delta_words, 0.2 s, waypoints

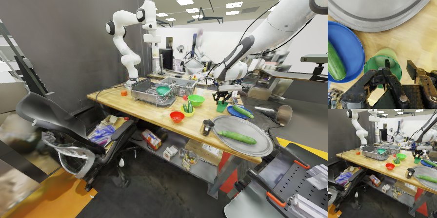R 474 385 696, 12 99 -5, -98 13 16, 35. Camera 468, 1 54 84, 100 -2 0

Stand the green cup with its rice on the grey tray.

R left 3 down 9 away 15 tipaway 1 tipleft 1 close 35
